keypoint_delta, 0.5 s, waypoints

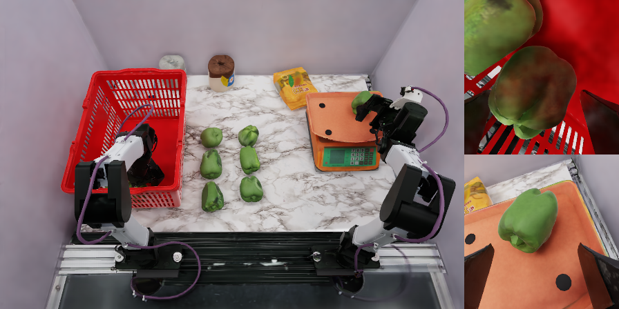R 481 774 601, 12 28 95, 96 21 -18, 102. L -317 905 363, -39 91 -12, 71 38 59, 103. Camera 959, 0 87 49, 100 0 0

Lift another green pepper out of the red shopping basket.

R501491504496485503506485505 L495513502497502499491493498
